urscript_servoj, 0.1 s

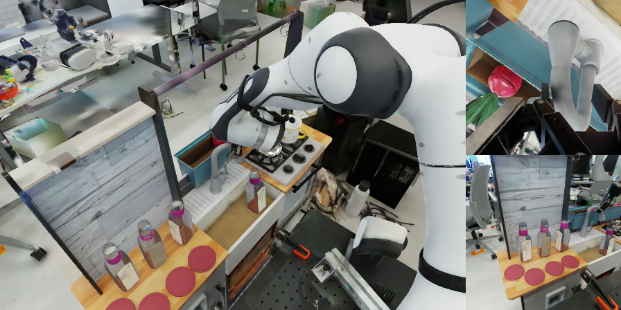R joints -29 42 10 -109 28 174 -89, 662 -250 198, 43 0 -90, -56 79 -26, 50. Camera 153 295 919, 48 -52 -71, -74 -68 0
servoj([-0.5145, 0.7324, 0.1825, -1.9019, 0.4927, 3.0307, -1.5533])
rq_move(111)

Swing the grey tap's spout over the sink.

servoj([-0.4916, 0.6944, 0.1892, -1.9789, 0.5702, 3.0768, -1.4590])
rq_move(112)
